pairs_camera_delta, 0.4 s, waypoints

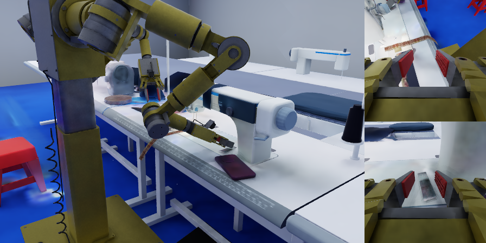R 164 77 1164, 75 31 59, 52 27 -81, 42. L -131 -106 1417, 18 92 -34, -96 9 -25, 46. Camera 476, 0 -95 -32

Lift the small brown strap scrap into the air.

R: position x=-8 y=+2 z=-6 rotation rx=-1.2 ry=-3.2 rz=+0.7 grip=+1 | L: position x=+0 y=+0 z=+0 rotation rx=+0.1 ry=+0.1 rz=+0.0 grip=-1
